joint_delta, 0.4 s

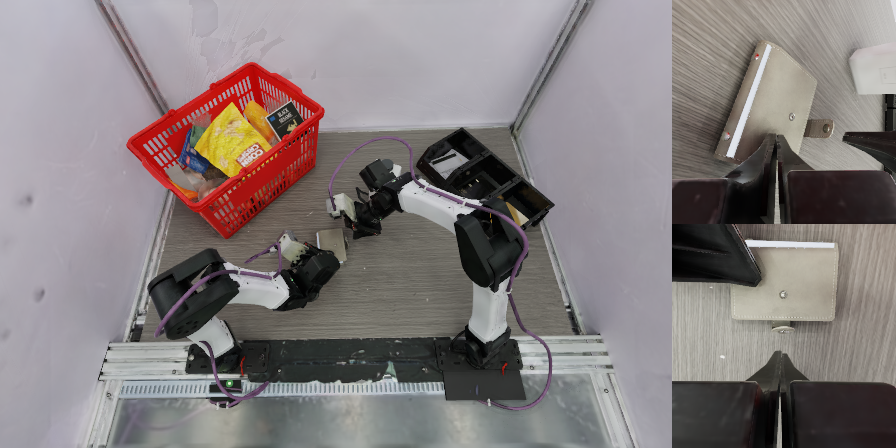R joints 33 110 79 -39 -35 -57, 305 -17 69, -8 64 -77, 99 12 0, 0. L joints -57 91 28 19 -43 -87, 267 59 38, 86 -7 -51, 36 -61 70, 0. Camera -171 10 952, 50 2 -86, -1 -100 -3

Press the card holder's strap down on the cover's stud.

R513533479563504515500 L490503502490532504500
